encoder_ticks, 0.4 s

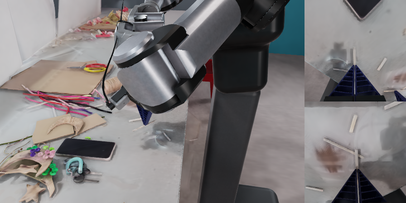R joints -73 -42 81 -114 -68 76 40, 247 -59 20, 0 0 -100, -62 -78 0, 5. L joints -43 59 -54 -134 61 92 -39, 220 164 49, 0 1 -100, 77 -64 0, 4. Camera 71 831 520, 16 -85 -50, -98 -19 0
1215,1575,2973,751,1270,2916,2499,5,1562,2720,1432,523,2741,3093,1601,4

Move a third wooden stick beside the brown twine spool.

1219,1578,2977,757,1275,2913,2497,19,1549,2724,1416,522,2744,3083,1589,0
